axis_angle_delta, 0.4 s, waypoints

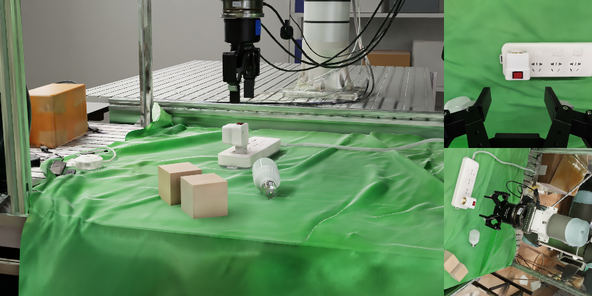R 539 -67 149, 0 -1 -100, -20 -98 1, 70. Camera 274 1268 346, 22 -95 -22, -97 -22 0

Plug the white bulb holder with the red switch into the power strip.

position: 0.0 0.0 0.2; rotation: -0.48 0.48 0.73 0.3; gripper: 7.0
